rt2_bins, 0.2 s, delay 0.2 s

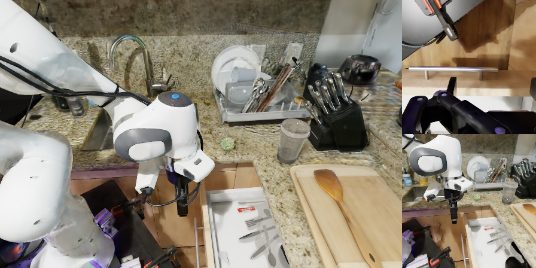R 274 -100 217, 0 0 -100, 57 82 0, 89. Camera 53 -447 779, 51 61 -61, 77 -64 0

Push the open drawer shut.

0 128 128 128 128 128 128 1
